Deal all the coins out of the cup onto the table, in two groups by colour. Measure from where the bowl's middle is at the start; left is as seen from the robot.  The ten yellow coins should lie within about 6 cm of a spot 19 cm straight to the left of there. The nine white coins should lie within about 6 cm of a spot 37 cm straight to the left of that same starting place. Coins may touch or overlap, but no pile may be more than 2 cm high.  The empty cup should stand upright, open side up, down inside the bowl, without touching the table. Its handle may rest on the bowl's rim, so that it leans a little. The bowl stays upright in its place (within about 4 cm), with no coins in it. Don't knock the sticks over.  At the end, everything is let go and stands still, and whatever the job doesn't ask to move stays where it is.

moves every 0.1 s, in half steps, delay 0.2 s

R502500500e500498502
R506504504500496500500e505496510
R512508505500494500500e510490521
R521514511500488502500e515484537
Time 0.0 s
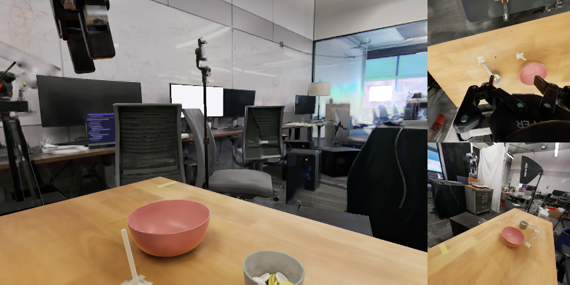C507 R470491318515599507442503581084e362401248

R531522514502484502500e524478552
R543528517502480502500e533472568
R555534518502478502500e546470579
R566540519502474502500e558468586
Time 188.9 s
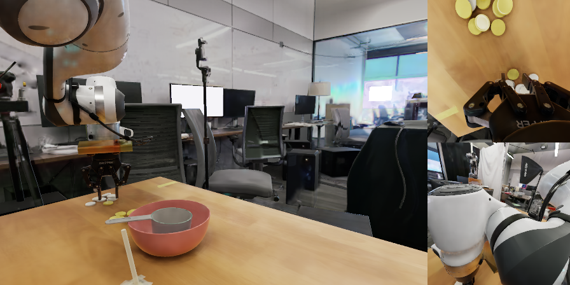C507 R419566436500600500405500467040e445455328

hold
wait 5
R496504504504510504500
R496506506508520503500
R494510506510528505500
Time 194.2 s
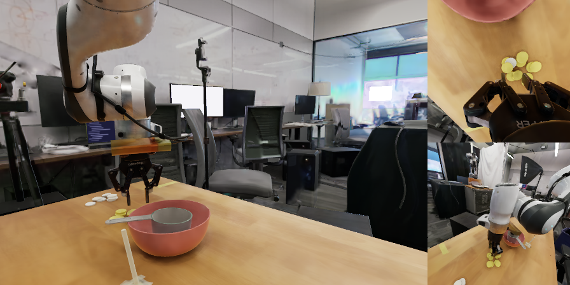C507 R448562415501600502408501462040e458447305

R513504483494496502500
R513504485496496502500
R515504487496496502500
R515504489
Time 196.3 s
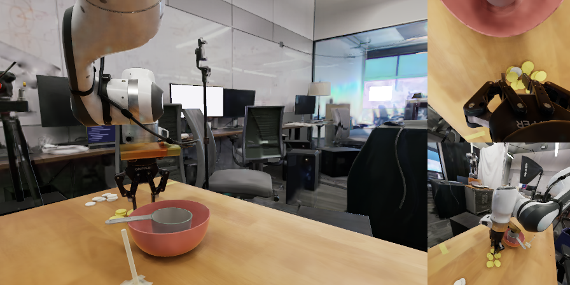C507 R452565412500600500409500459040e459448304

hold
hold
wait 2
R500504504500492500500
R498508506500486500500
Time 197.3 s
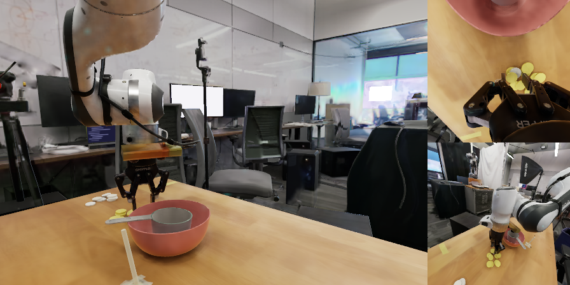C507 R452566411499600500411499455040e459449304

R503510508
R505508508
R507506508
R504504506500498494500
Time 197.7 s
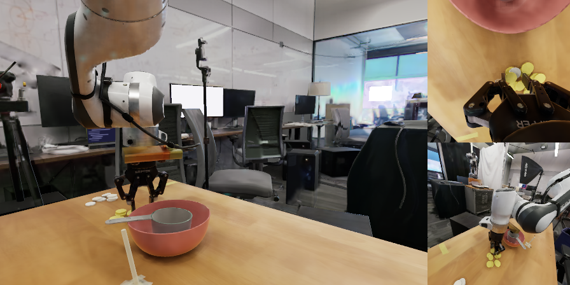C507 R451567412497600499412497453040e460450304

R506504506
R506506504
R506506502
R506504500
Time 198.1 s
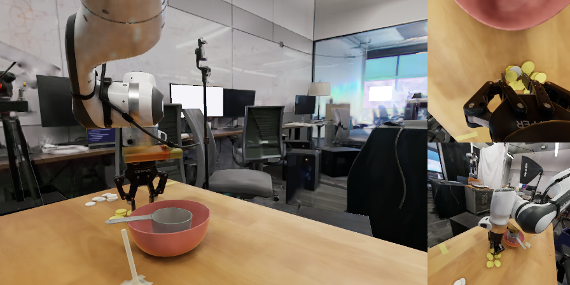C507 R451567413498600499413498452040e460451305

R504502498
hold
hold
hold
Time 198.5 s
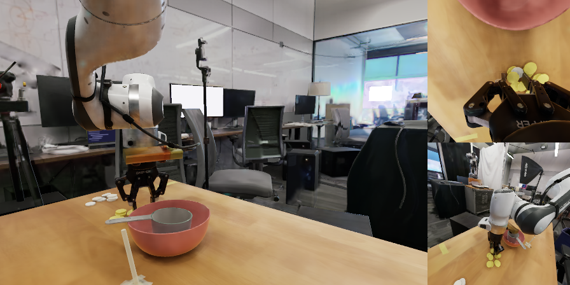C507 R452568413500600499413499451040e459451306

hold
R498498500502500500477
R498498500502500500477
R498498500502500500479
R498498500502500500489
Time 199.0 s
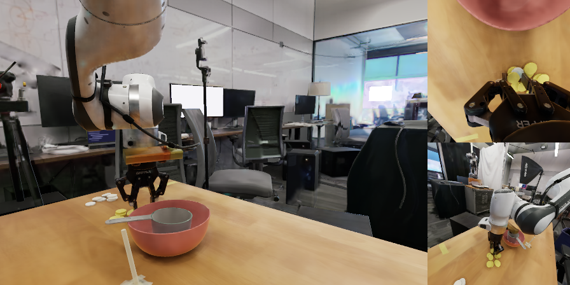C507 R452568413500600499413499452032e459451306

R498498500502500500490
R498498500502500500490
R498498500502500502490
hold
hold
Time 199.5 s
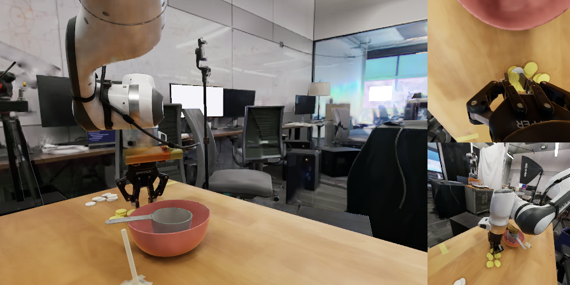C507 R452568413500600499412500452027e459451306

R500498496
R500498496
R500472496
R500446498
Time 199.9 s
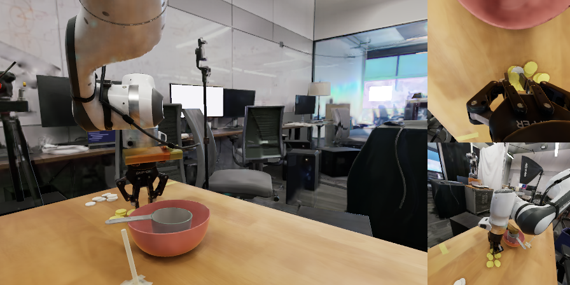C507 R452568413500600500412500452027e459451305

R498448498
R498460494
R495478488
R493488488494500502490
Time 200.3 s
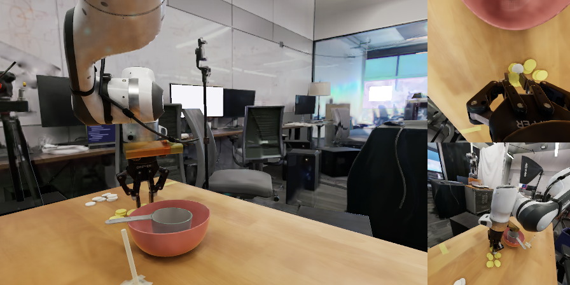C507 R453563414500600502412501452027e459449304

R495494490494500502490
R498496494
hold
hold
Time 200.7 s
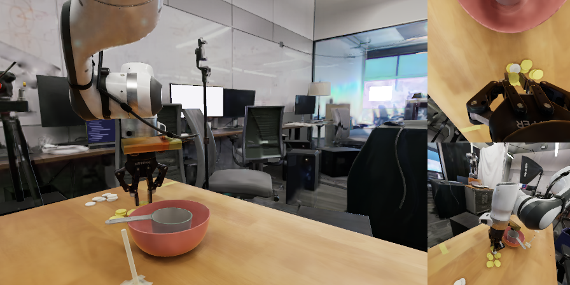C507 R452562413500600501412500452027e459447303

hold
R502498504
R502498504
R502500504
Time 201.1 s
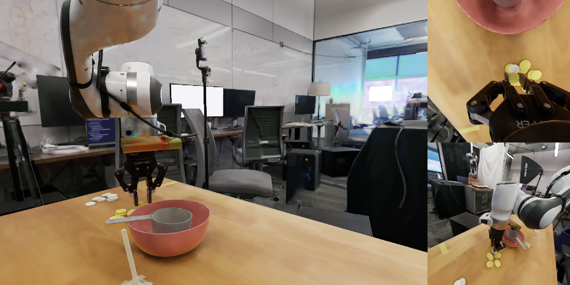C507 R452561412499600500412499452027e459447303

R502500504
hold
hold
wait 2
R490496497500516500490
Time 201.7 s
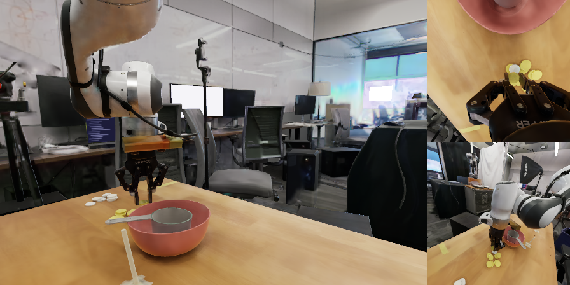C507 R452561412500600500412500452027e459447303

R481490493500532500490
R473490486500548498490
R464490481500554498490
R460494475500558496490
R460496473500558496490
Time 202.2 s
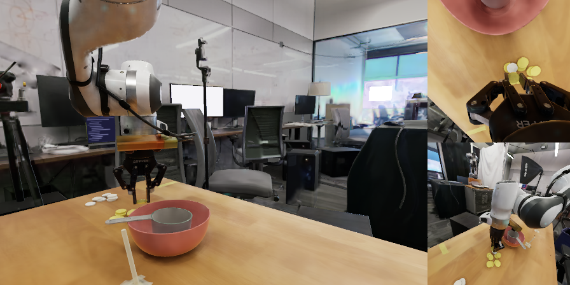C507 R450560412498600499406498465027e459446303

R460500475502560498490
R460504477504560498490
R462508477504560498490
R464514475504560496490
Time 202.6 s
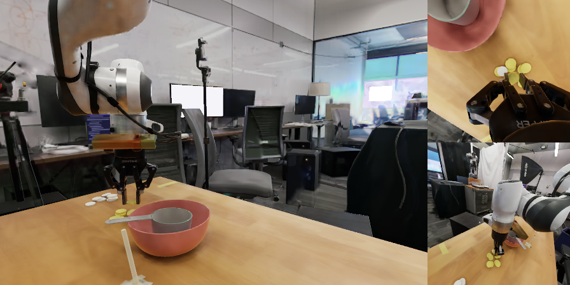C507 R444560409499600498400498492027e457443303

R470520476504560496490
R472524478504560496490
R481528485504544496490
R489528491504528496490
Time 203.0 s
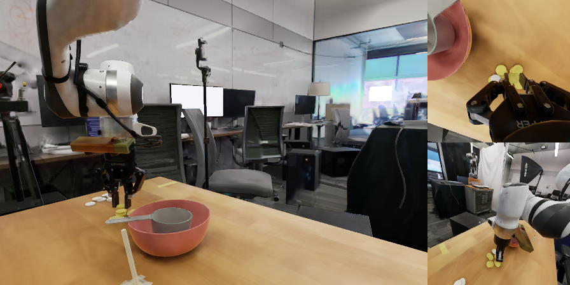C507 R439562406498600498402499521027e456441303

R496524498506514496490
R500520502506508496490
R500512504506506496514
R500508504506504496513
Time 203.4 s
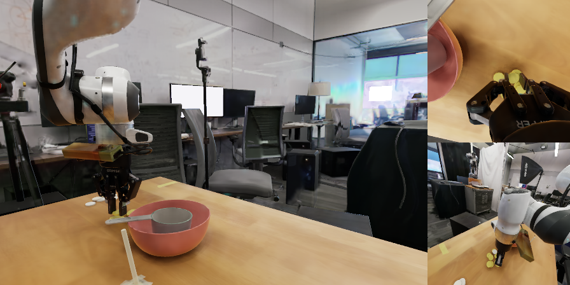C507 R437565405498600497406499534027e456440304

R500484506506504496513
R500462506506502496500
R511456509506520496500
R519458511506536498500
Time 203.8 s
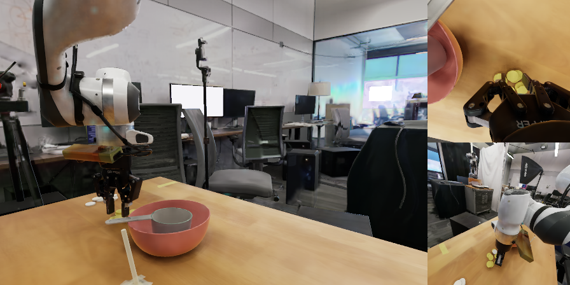C507 R438565405498600497406499535040e455440304

R529472508504550498500
R535486509504556498500
R535496513502558498500
R537506513502560498500
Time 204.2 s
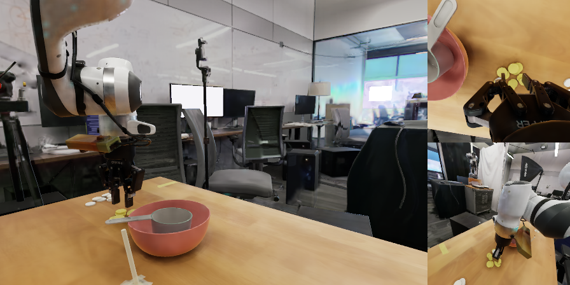C507 R442559407499600499414500552040e454436303

R539512515502560498500
R537518517502560498500
R525516516502544498500
R519520517502540498500
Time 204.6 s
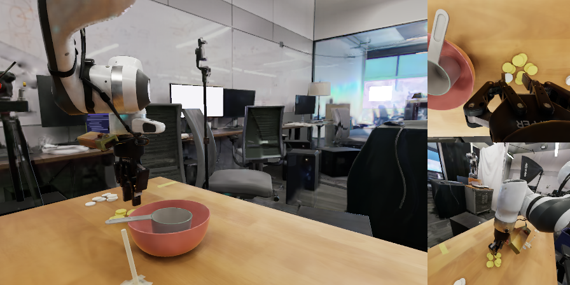C507 R447559408499600499430500571040e454436304

R513522517504538500500
R513524517504538500500
R507522516504528500500
R505526514504526500500
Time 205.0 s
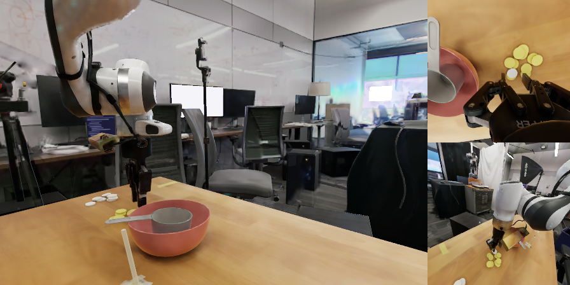C507 R451560409500600498445501584040e453437305

R501528512504528500500
R499532512504530502500
R499534510504532502500
R497532510504524502500
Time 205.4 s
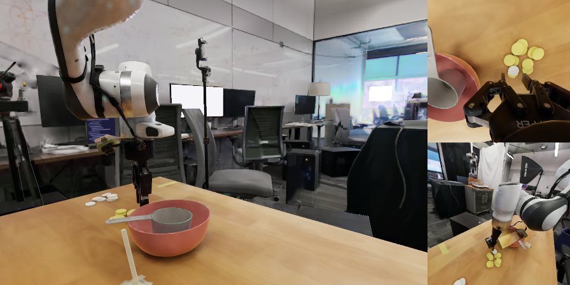C507 R452562409501600498456502590040e453437306

R495526510504518502500
R493522511504510502500
R493520513504508502500
R493520511504506502500
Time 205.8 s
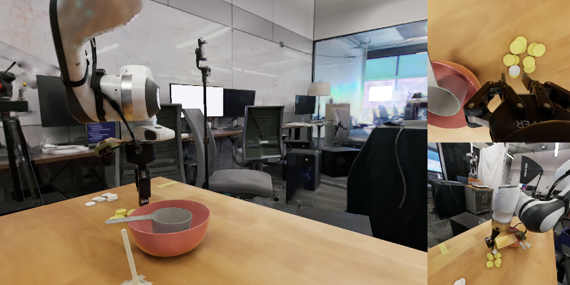C507 R453564409501600498465502594040e452438307

R493520511504506504500
R493518509504504504500
R494514506
R496508504
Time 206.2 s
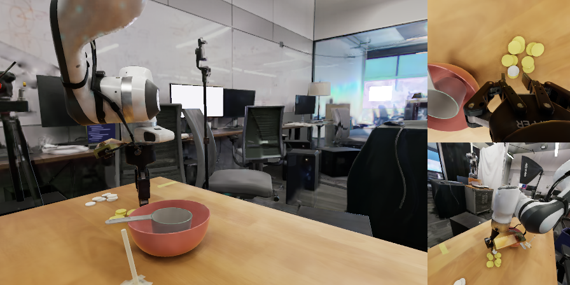C507 R453565410500600499467501594040e452438308

hold
hold
R502496500
R502496500
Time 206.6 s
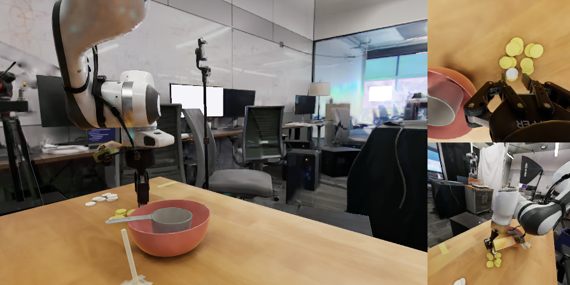C507 R452567411499600500468499595040e453440308

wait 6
R500502496
R500508494
R500512494
R498516494
R498516494
R498516494
R496514496
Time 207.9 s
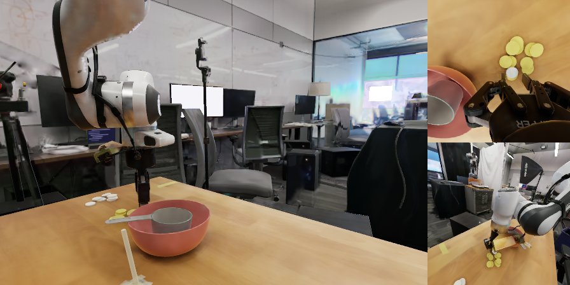C507 R452567411500600500467500595040e453440309

R498512496
R496510496
R498506498
hold
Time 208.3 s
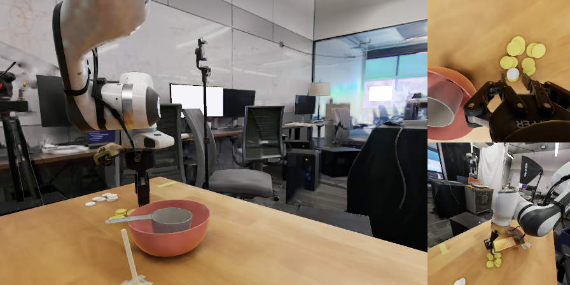C507 R452568411500600500467500595040e453440309

hold
hold
hold
R500498500500500498477
R500498500500500498477
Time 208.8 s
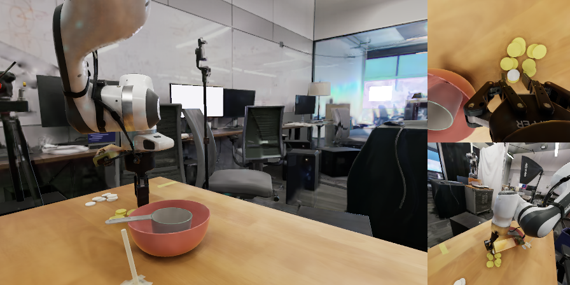C507 R452569410499600500468500595040e453441309

R500498500500500498479
R500498498498500500489
R500498498498500500490
R500498498498500500490
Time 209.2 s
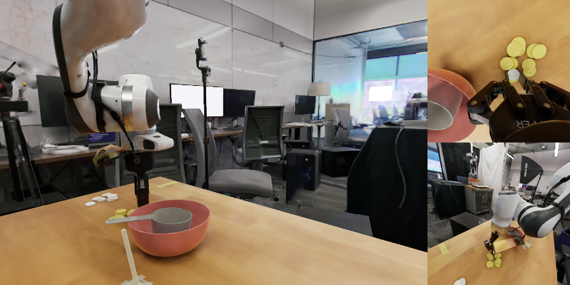C507 R452569411500600500468500595027e453440309

R500498498498500500490
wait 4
R500472498
R500446498
R500446498
R502456494
R501474490
R499488486
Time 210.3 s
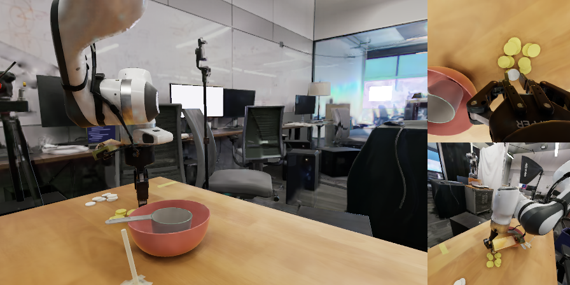C507 R452563412501600501468500595027e452438308

R497494486
R497498490
R498498496
hold
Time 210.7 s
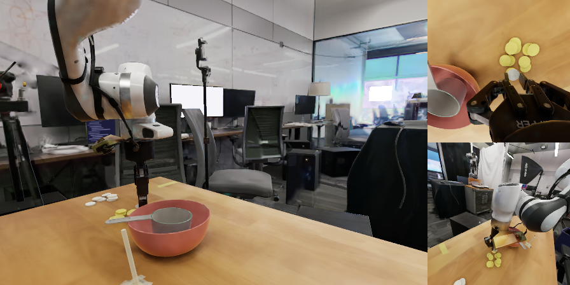C507 R452562411500600500468501595027e452437307

R498498504
hold
hold
hold
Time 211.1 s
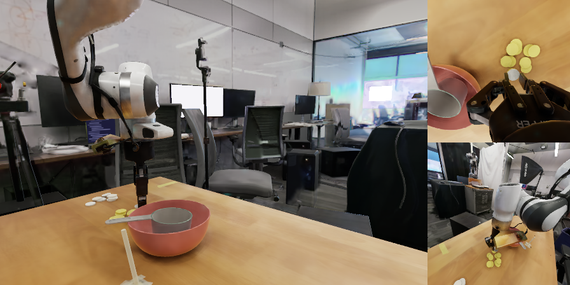C507 R452562410499600500468500595027e452437307

hold
R477494518500496502490
R454488535500490504490
R432484551501486508490
R445490544500488506490
R444498550500488506490
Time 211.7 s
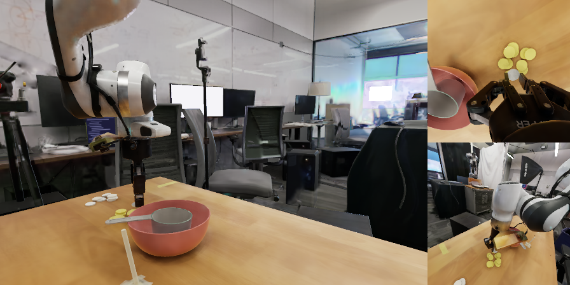C507 R447560413498600500464500593027e451437308

R442506556501488508490
R432512563501488512490
R446514556501490510490
R442520558501490512490
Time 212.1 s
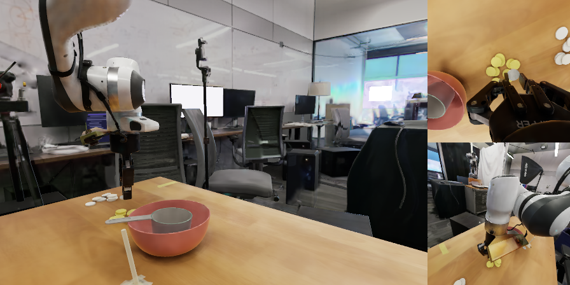C507 R437558418496600499458499591027e449437313

R440522563501490512490
R431524567501488514490
R446522558501490512490
R442530558501490512490
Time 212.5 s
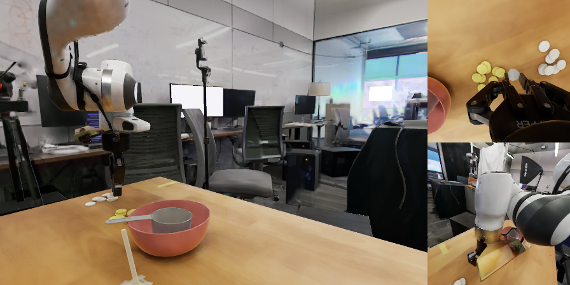C507 R429558424493600499453497588027e447440317

R440536561501490512490
R433540565501488514490
R448536554501492512490
R469540540499496508490
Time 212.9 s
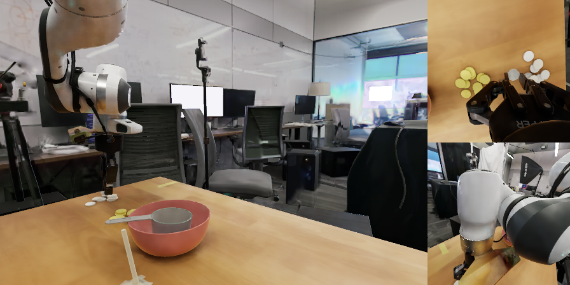C507 R420560431489599499447495585027e445445323

R490542525498500506490
R505540516
R509538511
R511532509500502502514
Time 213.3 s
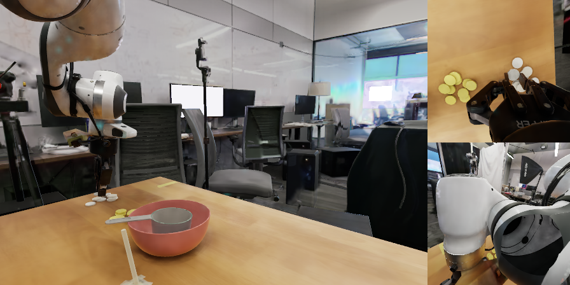C507 R413562435486599498444494583027e443450327

R511528509500502502513
R511502509501502510513
R511478509499502518500
R521440507501494514500
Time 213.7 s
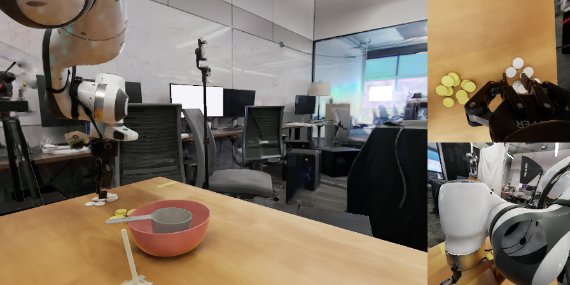C507 R414564435485599498444493583040e444451327

R533412506502488506500
R562408501504484496540
R588414494503482488540
R590446491503484482540
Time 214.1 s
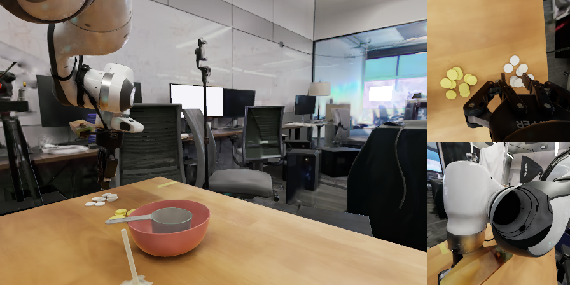C507 R417552436480598499440489579042e445448324

R580476492503488480533
R562500493501492480525
R544512495501496484516
R542518495501496484508
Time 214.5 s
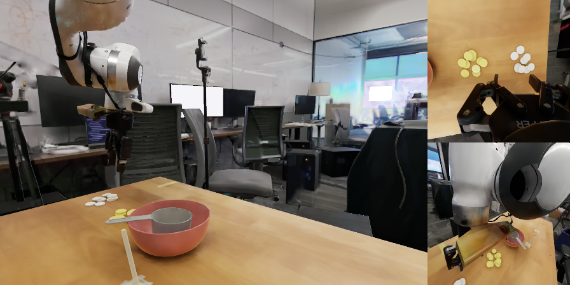C507 R427543435487599499434492575076e446443321

R542518497501496484500
R544516497501496482500
R546516497503498482500
R544514497503498482500
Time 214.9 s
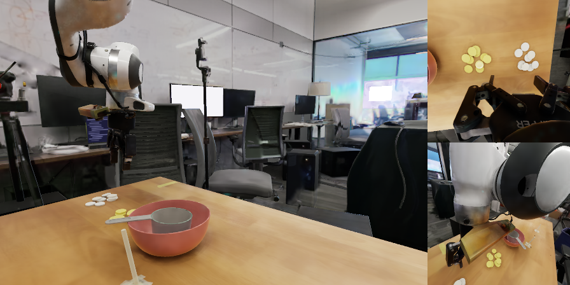C507 R429544435490599499432494573084e446443321

R544514499503498482500
R538512499503498484500
R532512502503498488500
R526512502503500490500
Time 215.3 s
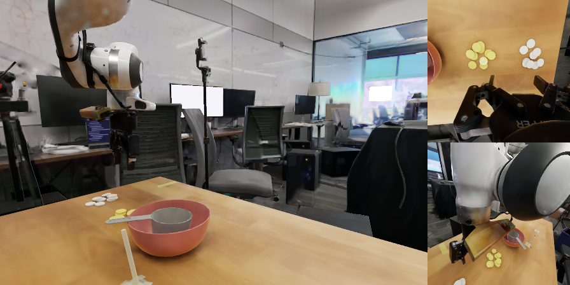C507 R432545434495600499431497572084e446442320

R522512504503500490500
R522512504503500490500
R522514504503500492500
R516512505504500494500
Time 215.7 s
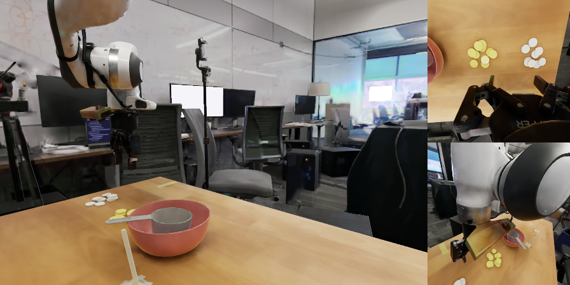C507 R434545434496600499431499572084e445441320

R508508505
R502504506
R500500504
hold
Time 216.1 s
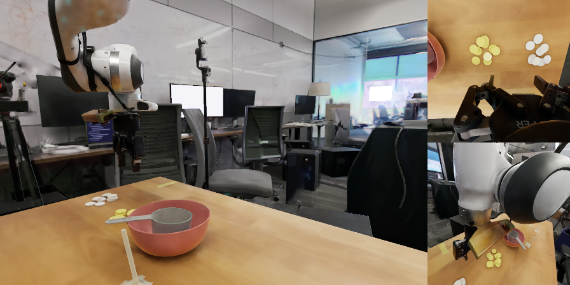C507 R436546434499600499430500571084e445441320

hold
hold
hold
hold
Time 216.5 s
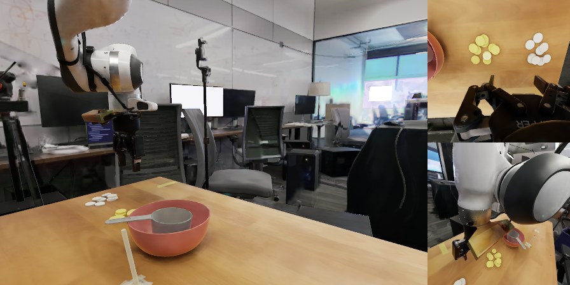C507 R436546434500600500430500571084e445441320

hold
hold
hold
hold
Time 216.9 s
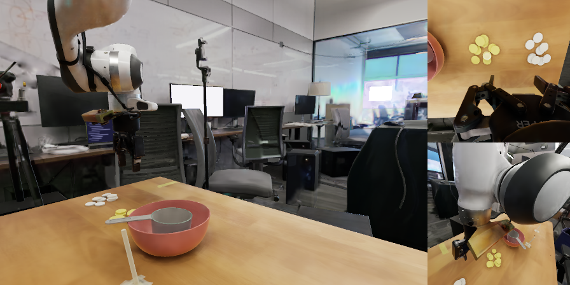C507 R436546434500600500430500572084e445441320

hold
hold
hold
hold
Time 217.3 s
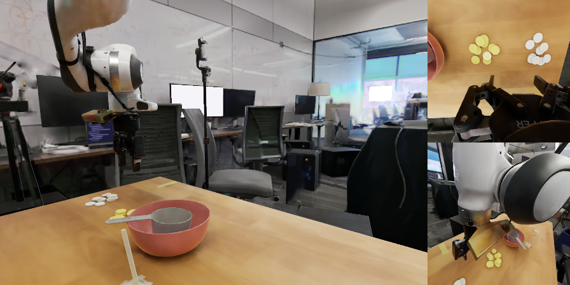C507 R436546434500600500430500572084e445441320

hold
hold
hold
hold
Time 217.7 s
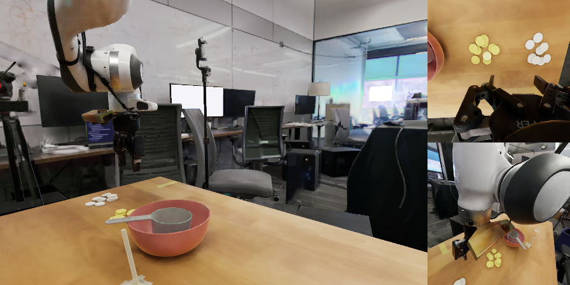C507 R436546434500600500430500572084e445441320

done
